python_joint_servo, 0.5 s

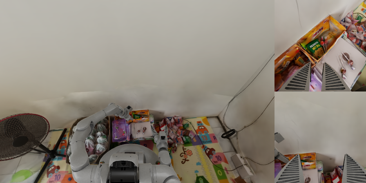R joints -107 2 5 -166 2 -40 3, 409 -247 551, 93 -1 -36, -1 -100 1, 119. L joints -17 27 83 -74 -81 56 7, 604 -2 336, 27 -32 -91, -67 -74 6, 33. Camera -125 -64 1653, 64 0 -77, 0 -100 0
right.servo_j([-1.865, 0.028, 0.081, -2.895, 0.033, -0.693, 0.053])
right.gripper.move(0.119)
left.servo_j([-0.295, 0.475, 1.444, -1.292, -1.417, 0.976, 0.127])
left.gripper.move(0.033)

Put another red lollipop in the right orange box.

left.servo_j([-0.382, 0.515, 1.495, -1.283, -1.447, 1.180, -0.003])
left.gripper.move(0.035)
